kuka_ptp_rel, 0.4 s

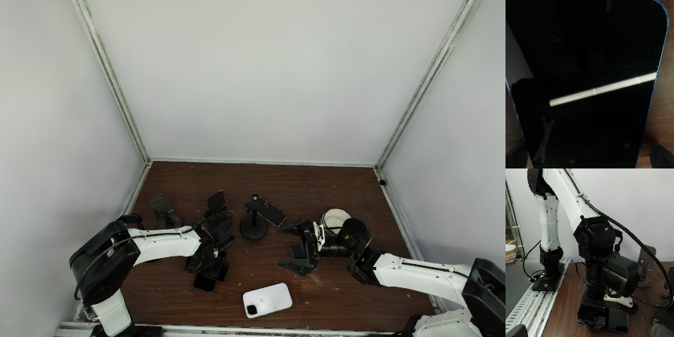R joints 46 84 36 47 -45 1, 187 -33 251, -2 100 -1, 100 2 -2, 88. L joints -47 101 56 -45 0 -33, 196 191 14, -1 1 -100, -24 -97 -1, 88. Camera -124 49 876, 69 0 -72, 3 -100 2

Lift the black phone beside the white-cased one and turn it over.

R: PTP_REL {A1 0.00, A2 0.00, A3 0.00, A4 -0.06, A5 0.00, A6 0.00}
R: GRIP(88.8)
L: PTP_REL {A1 -0.12, A2 0.23, A3 -0.05, A4 0.15, A5 -0.01, A6 0.00}
L: GRIP(57.3)
